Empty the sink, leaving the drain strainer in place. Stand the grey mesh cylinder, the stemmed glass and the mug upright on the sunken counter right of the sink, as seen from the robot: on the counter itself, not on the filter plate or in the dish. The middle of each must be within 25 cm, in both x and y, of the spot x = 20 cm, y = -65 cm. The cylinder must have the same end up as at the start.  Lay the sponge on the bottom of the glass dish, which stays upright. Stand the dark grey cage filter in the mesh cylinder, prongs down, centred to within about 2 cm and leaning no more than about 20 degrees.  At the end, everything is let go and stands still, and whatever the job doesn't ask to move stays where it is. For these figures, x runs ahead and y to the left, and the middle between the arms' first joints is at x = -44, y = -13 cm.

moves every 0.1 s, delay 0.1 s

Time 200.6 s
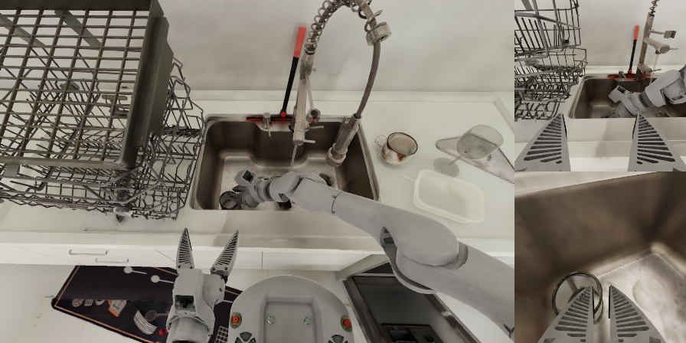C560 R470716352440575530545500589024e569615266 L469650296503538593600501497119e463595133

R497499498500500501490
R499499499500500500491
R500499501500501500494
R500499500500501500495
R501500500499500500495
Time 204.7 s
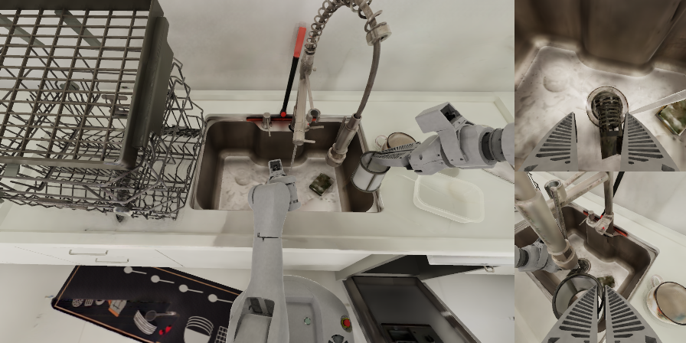C560 R582636348465582546580501560010e653579247 L517714356497590544598495517083e490637242

R535488556503509502500 L515511497496497504500
R533490556503509502500 L510507498497498502500e502493511
R532492556502509502500 L503503500e495497508
R531492558503509503500 L499500502
R531494559504509503500 L498499502
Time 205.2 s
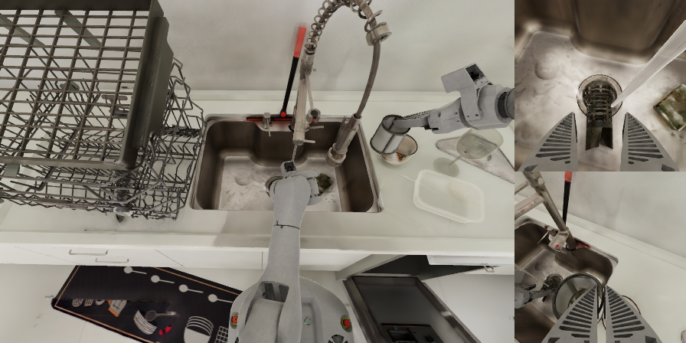C560 R602632376471579555589501545010e646579257 L521718354492592540598500521083e494633248

R532497558503509502500
R533505556503509501500
R533510554504509501500
R532524546503509501500
R530533539502508501500 Le492501502
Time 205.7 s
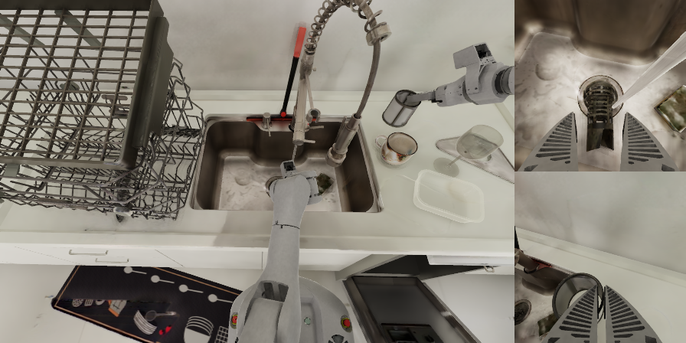C560 R622638402480575563596501529010e635580269 L521718355492591540598499521083e494633248

R519533525501504500500 Le492501502
R510528516501502500500 L494501501
R505519509
R503513505 L502500499
R501506503
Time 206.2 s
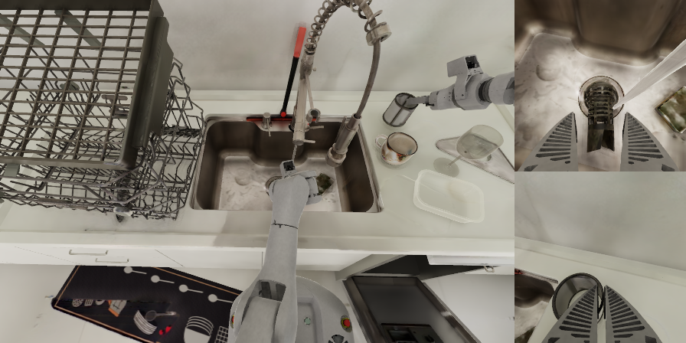C560 R629651410483575564597501524010e626584275 L521718355492591540598500521083e492633248

R500502502
hold
hold
hold
R501508500503500499500 L500509503
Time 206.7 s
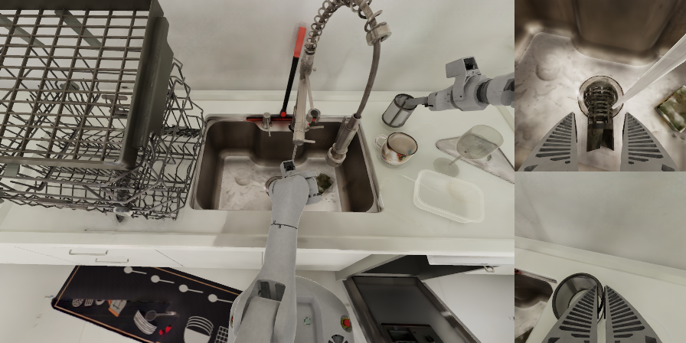C560 R629651410483575564597501524010e626585274 L521718355492591540598500521083e492632249

R501516500506499500500 L499519506
R502517498505499500500 L497523508500499501500
R503513497503500500500 L495522509
R500506499 L497516507501500501495
R501504500502500501500 L496510506501500501495
